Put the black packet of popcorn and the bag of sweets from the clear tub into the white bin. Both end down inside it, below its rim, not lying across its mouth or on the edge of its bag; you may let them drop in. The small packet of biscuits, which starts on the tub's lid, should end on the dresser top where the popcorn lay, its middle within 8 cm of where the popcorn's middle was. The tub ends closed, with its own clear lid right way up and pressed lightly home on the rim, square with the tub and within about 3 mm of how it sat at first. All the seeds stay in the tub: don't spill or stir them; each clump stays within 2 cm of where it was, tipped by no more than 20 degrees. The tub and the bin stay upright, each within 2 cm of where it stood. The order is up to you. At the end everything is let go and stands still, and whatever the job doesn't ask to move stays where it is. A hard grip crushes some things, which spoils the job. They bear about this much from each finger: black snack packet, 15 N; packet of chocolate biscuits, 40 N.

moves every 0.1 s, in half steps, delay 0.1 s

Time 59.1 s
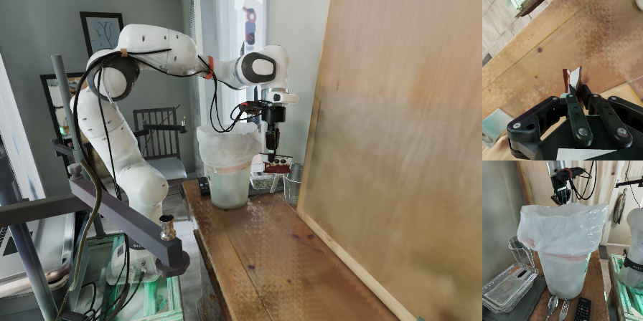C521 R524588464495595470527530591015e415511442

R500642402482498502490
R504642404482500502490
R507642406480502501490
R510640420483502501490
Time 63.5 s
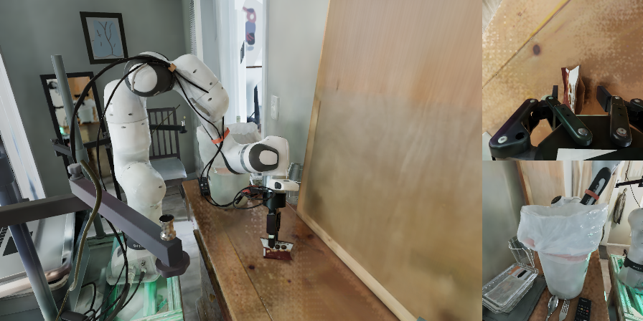C521 R525646442494589455526545585060e437512455

hold
hold
hold
R504468512
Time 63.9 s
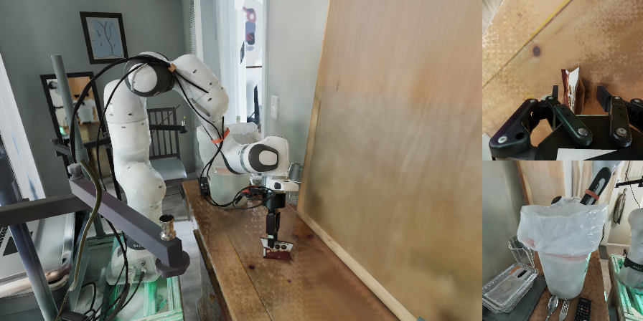C521 R525646442494589455526545586060e436512454

R509440526
R525392531499498502500
R541356532
R552330530499496504500
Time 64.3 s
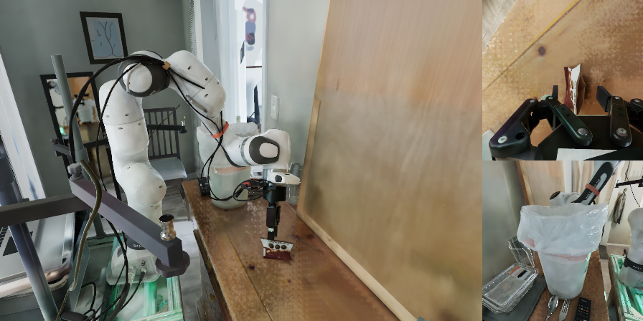C521 R526635444492589455525545586060e432511452

R554320527499496504500
R543324548498496503464
R533334570496494502464
R512354604493494500467
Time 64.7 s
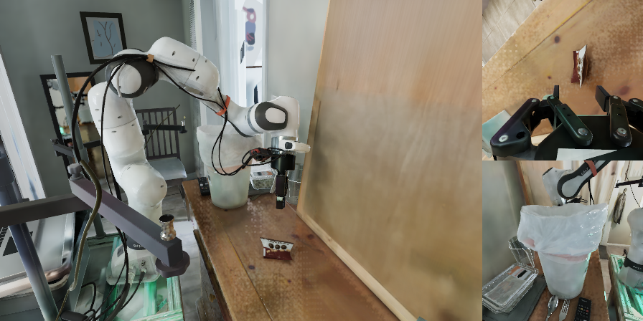C521 R531608449491590456522544587047e426510449

R500368627491494499477
R489380639489496495486
R486386644487498494500
R486388644488502492500
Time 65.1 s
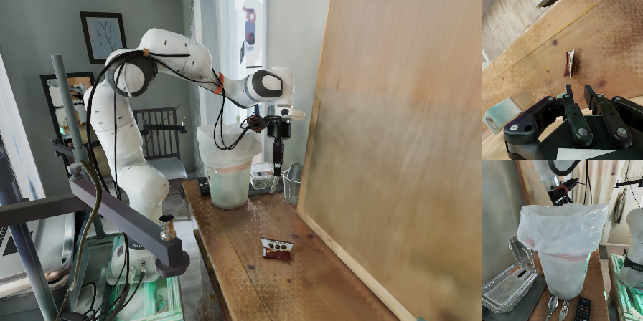C521 R527589468494588453517547587024e424510450

R486388644489502491500
R490388645489504491500
R492388649488504492500
R487394653488504492500
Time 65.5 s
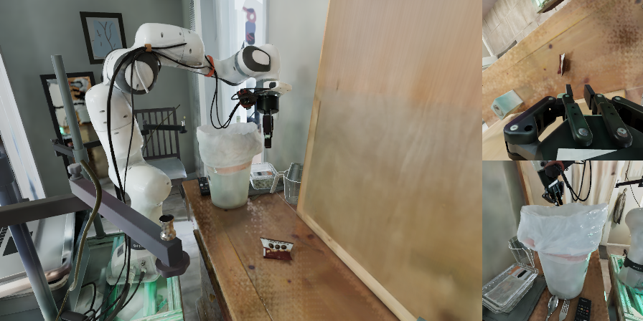C521 R520571488498587451516549586023e424510454

R482398656488504492500
R460412654486504493500
R439424649484502492500
R410446635484502492500
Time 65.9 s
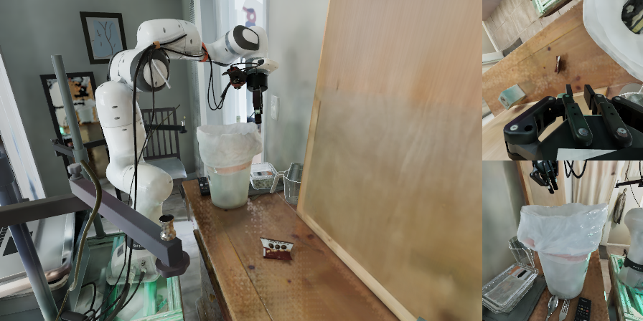C521 R511555507501585447514553584023e427511462

R387464619484500492500
R370486598484500492500
R358500583485500490500
R351510572485500490500
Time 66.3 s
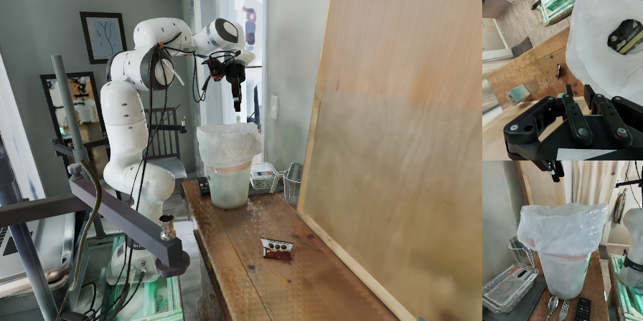C521 R490550521504580440510559580023e425511467

R345514563485500490500
R345528553484492480500
R344542543486484471500
R356564529485470454500
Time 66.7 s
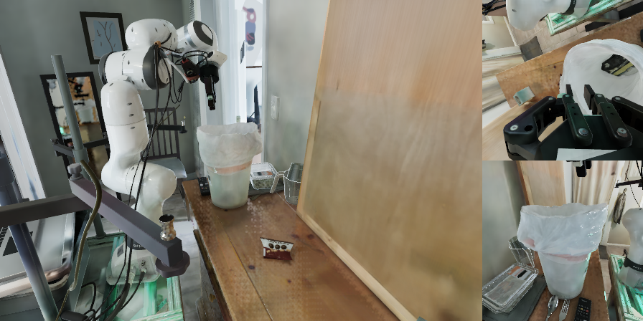C521 R464552530512575435508565576023e420511467

R366580514485458440500
R401596511488444432500
R433606513490434428500
R479616532491426438500
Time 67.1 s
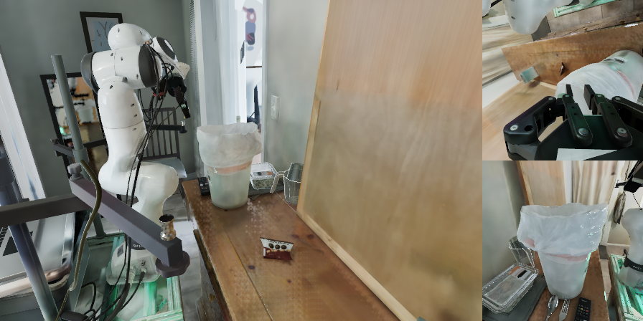C521 R442563532546561436506570571023e414511463

R511620548488420449500
R544624570485416461500
R562624584479414470500
R571622593474410478500
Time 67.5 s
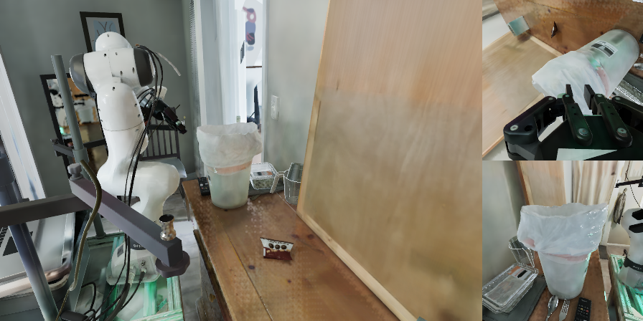C521 R443581538579543457494576564023e410511460

R569620599472408481500
R566624604466408482500
R561630608463410483500
R563638611456426483500
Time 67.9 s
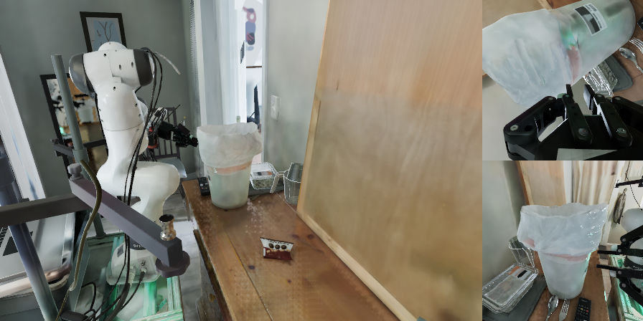C521 R455597551595530490478587544023e411511462

R567646616450440481500
R579650620447462479500
R587654625445478478500
R607644617454492482500
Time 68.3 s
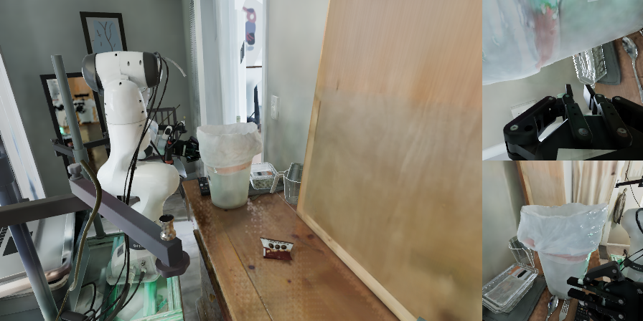C521 R467614562598517506482597515023e415514477

R627626609463502483500
R632596587477506487500
R630572572487508491500
R604552557494504494500
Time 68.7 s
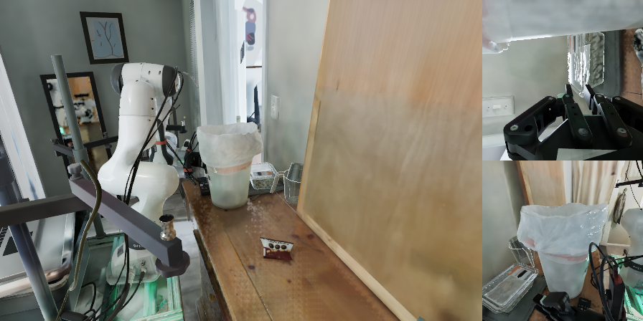C521 R488627571599511499489599501023e422523497

R580538549498502496500
R543532543
R517530540500494500500
R499530538499492502500
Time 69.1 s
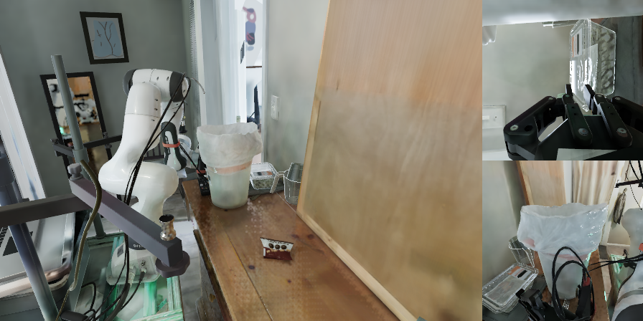C521 R498628573599508494492600500023e426527503

R494528534499490502500
R495528533499490502500
R495528533499490502500
R494528530501492503500
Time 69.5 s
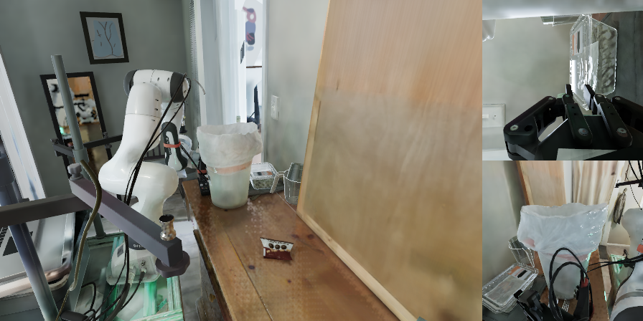C521 R498629574600508496492600500023e427528504

R496522521
R496514514
R498506506
hold
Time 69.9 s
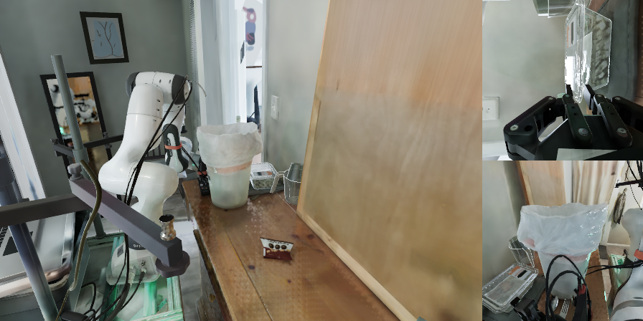C521 R498632577600509498491600499023e427529506

R499496497
R501496496
R501496496
R501496496
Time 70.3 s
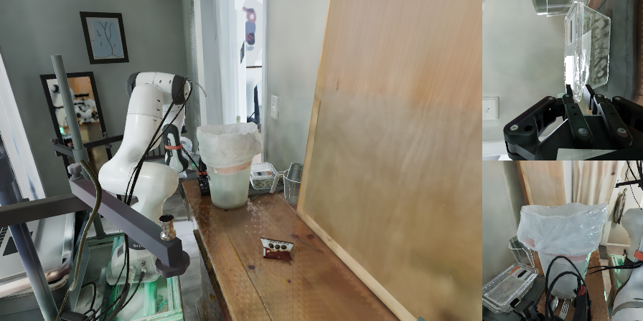C521 R498632578600509498491600500023e427529507

R508498496
R518500495
R518500495
R523502494498500499500
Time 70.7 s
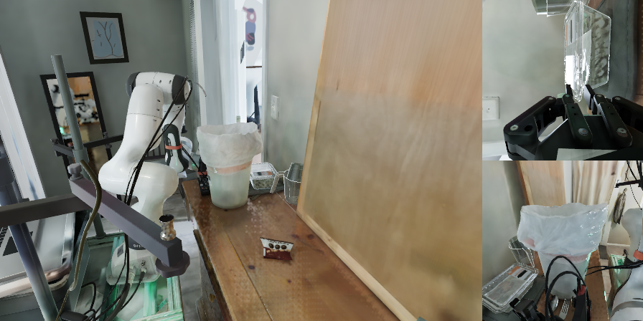C521 R499632578600509499491600500023e427529506

R523506494
R525508495
R521510494
R518514495
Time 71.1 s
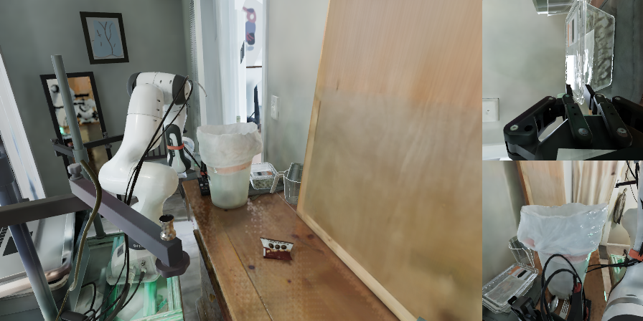C521 R501632577600508499492600500023e428530507

R518516495
R517518497
R514514497
R511512498
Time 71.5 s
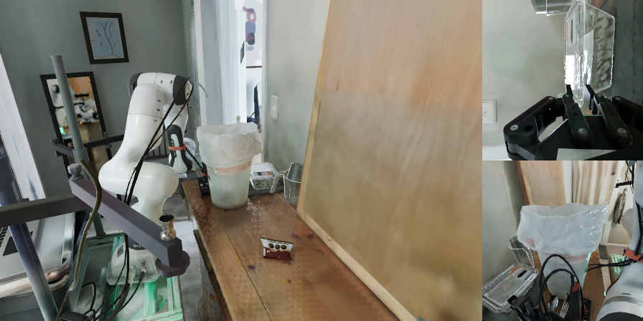C521 R502633577600508499492600500023e429530507

R510508499
R510508499
R510508499
R507506500
R506504502
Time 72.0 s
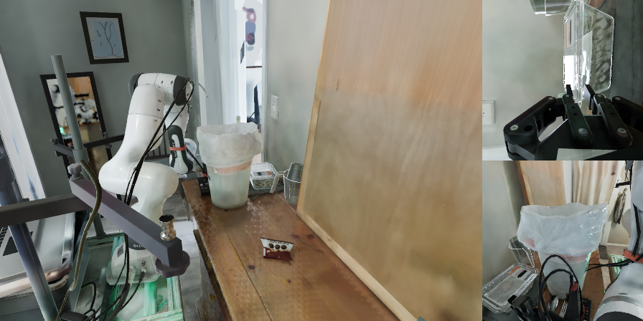C521 R503634577600508499492600499023e429530507

R503502502
hold
hold
hold
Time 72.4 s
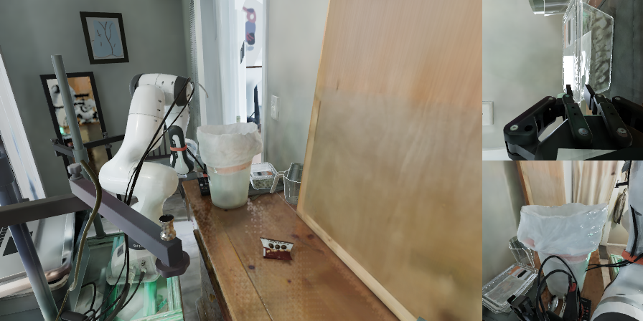C521 R504634577600508498492600499023e429531508

hold
R498500499501500498476
R498500499501500498476
R498500499501500498479
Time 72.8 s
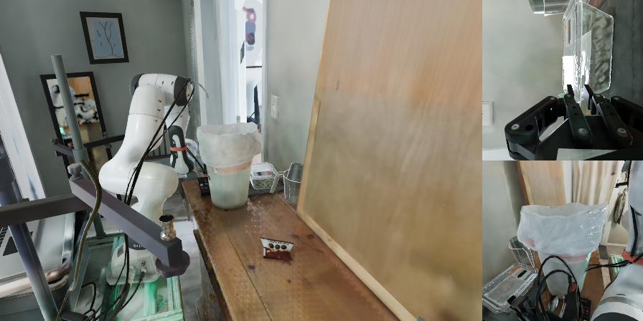C521 R504634577600508498492600500011e429531508

R498498499500500500489
hold
hold
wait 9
R498500499500500500514
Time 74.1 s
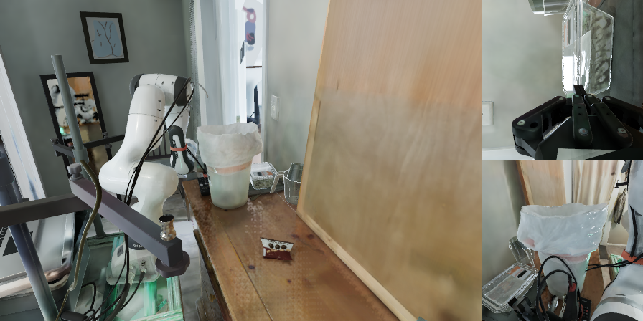C521 R504634577600508498492600500002e429531508

R498500499500500500510
R498500499500500500509
hold
hold
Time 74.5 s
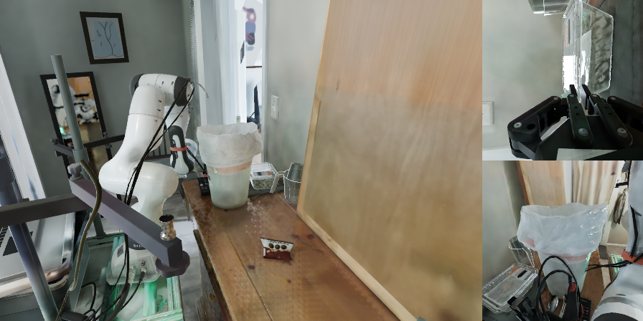C521 R504634577600508499492600500011e429531508

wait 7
R497500498
R494498498
R494498498
R495498497
R498498496
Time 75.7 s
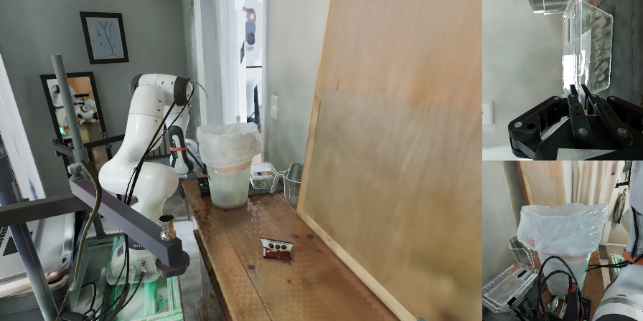C521 R503634577600508499492600500011e429531508

R498498496
R499498494
R499498494
R499498494
R498498496
R498498496500502500488
R499498497500502500488
R499498497500502500490
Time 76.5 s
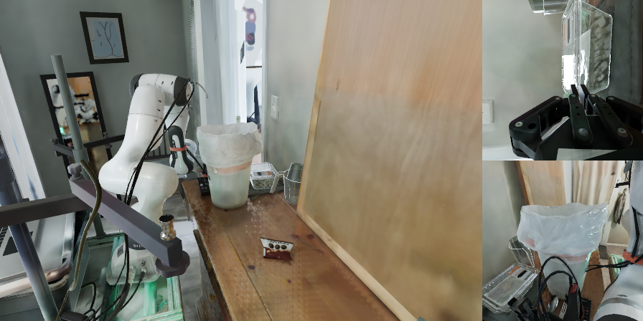C521 R503634577600508499492600500000e429531508

hold
hold
hold
hold
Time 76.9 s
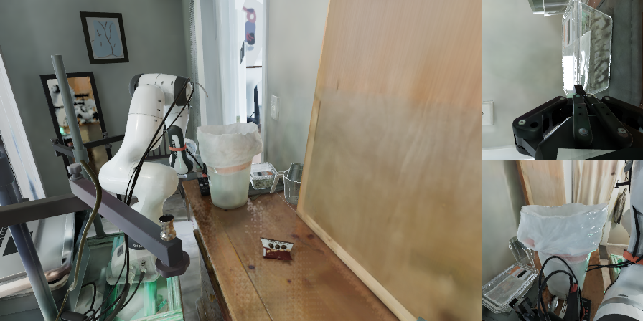C521 R503634577600508498492600500000e429531508

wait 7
R500500500500500500514
R500500500500500500512
R500500500500500500509
hold
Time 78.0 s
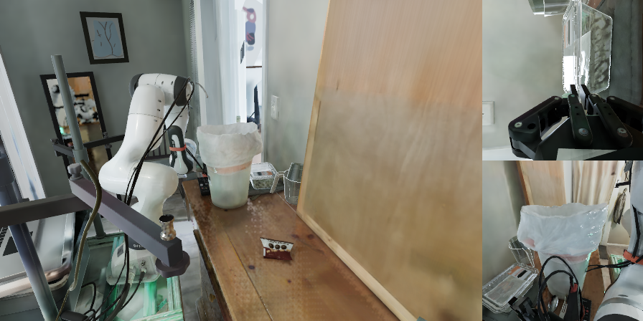C521 R503634577600508498492600500013e429531508

hold
hold
hold
hold
hold
hold
hold
hold
R503500499
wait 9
R504500501
R504500501
R504500501
hold
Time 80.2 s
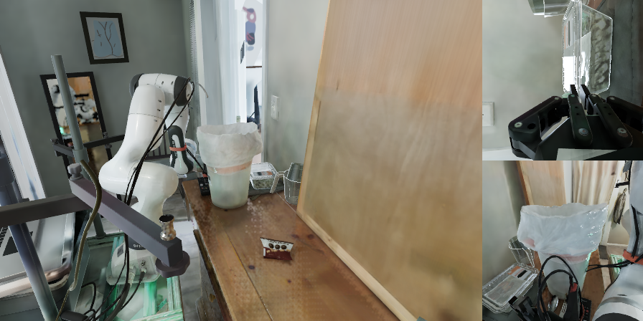C521 R504634576600508498492600500011e429531508

hold
hold
R499500504
R499500504
R499500504
R499500504
R499500504
R498500503
R498500503
R498500503
R498500503
R498500503
R498500503
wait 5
R500500500500500500488
R500500500500500500488
R500500500500500500491
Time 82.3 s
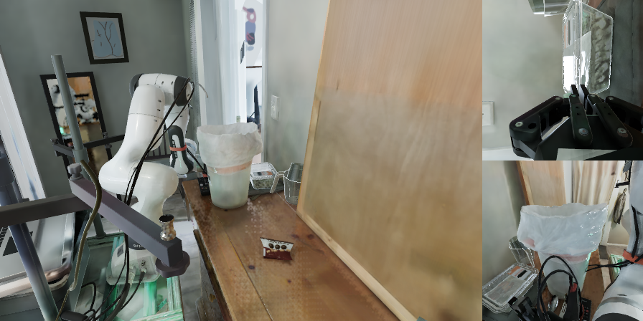C521 R503634577600508498492600500001e429531508

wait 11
R500498500
R500494500
R500490500
R500486500
R501478498
R501472498
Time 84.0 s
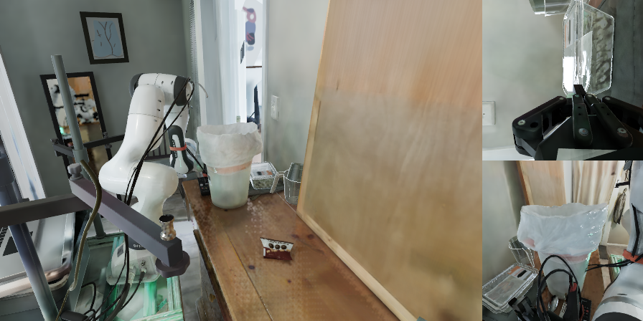C521 R503633577600508498492600501001e429530507

R499470497
R501470496
R500480493
R499490490
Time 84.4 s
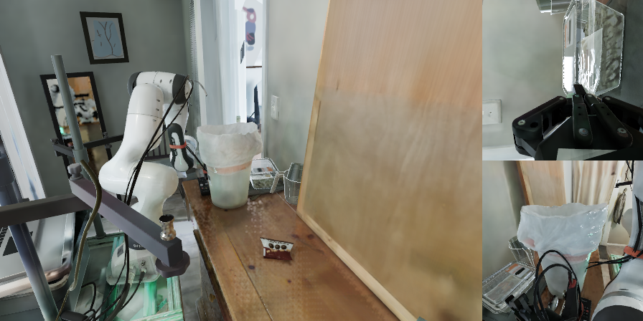C521 R504628578600507499493600501001e429529505

R499498490
R501502488
R499502490
R500500493
